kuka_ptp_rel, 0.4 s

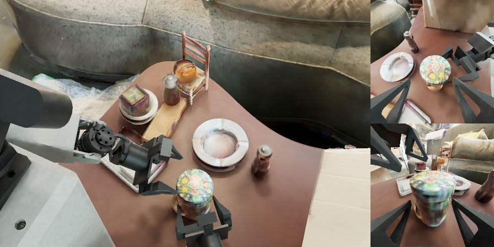R joints 31 -17 9 106 -7 10 26, 386 -103 80, 76 64 -14, 64 -76 -1, 89. L joints 39 50 -81 -116 43 24 4, 411 -36 155, 25 -76 -60, -95 -30 -2, 90. Camera 21 -259 1095, 48 24 -85, 42 -91 -2

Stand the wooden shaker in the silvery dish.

R: PTP_REL {A1 4.61, A2 -1.62, A3 -3.75, A4 6.04, A5 -2.24, A6 -3.78, A7 -0.18}
R: GRIP(76.6)
L: PTP_REL {A1 0.67, A2 3.84, A3 1.42, A4 -5.26, A5 2.13, A6 1.91, A7 -0.08}
L: GRIP(90.0)
